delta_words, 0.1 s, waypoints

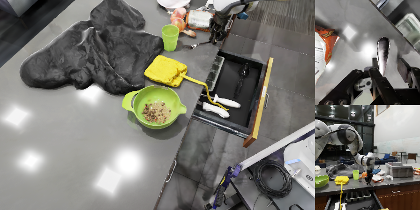R 290 744 848, -10 99 -5, 33 -1 -94, 33. Camera 763, -1 86 52, 100 1 0

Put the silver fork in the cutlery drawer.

R left 4 down 7 away 7 tipaway 1 ccw 1 open 1
